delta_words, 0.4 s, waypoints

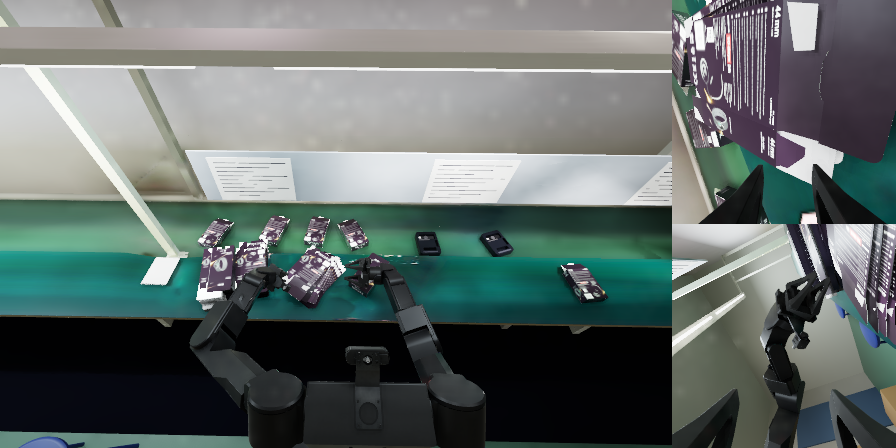R 48 1086 640, -100 0 5, -2 91 -40, 59. L -224 1166 664, 49 74 46, -39 65 -65, 31. Camera 1247, 0 77 64, 100 0 0

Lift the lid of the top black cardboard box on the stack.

R open 1 L left 24 down 8 near 4 tipaway 6 cw 9 tipleft 4 open 1
